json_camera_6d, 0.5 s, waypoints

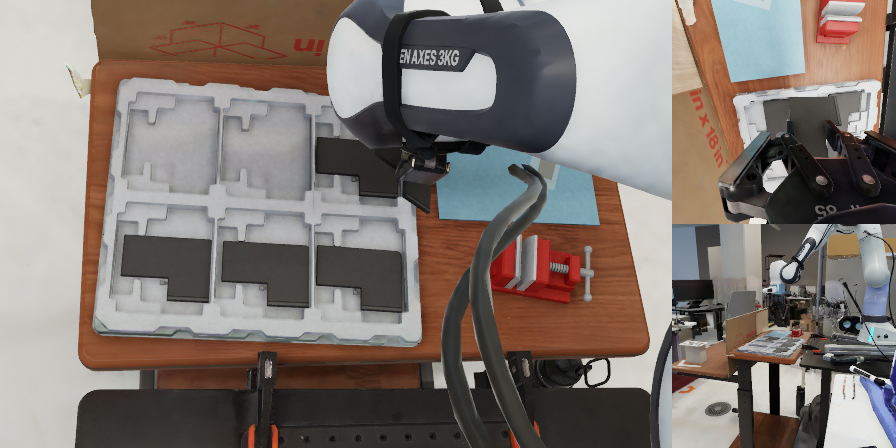R 72 -73 850, -15 41 90, -8 90 -43, 43. Camera 851, 16 -39 -91
{"arm": {"position": [0.072, -0.073, 0.850], "rotation": [0.985, 0.139, 0.099, -0.084, 0.901, -0.425], "gripper": 0.043}}

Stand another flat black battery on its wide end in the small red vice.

{"arm": {"position": [0.213, -0.009, 0.841], "rotation": [0.719, 0.356, 0.597, -0.108, 0.905, -0.410], "gripper": 0.003}}
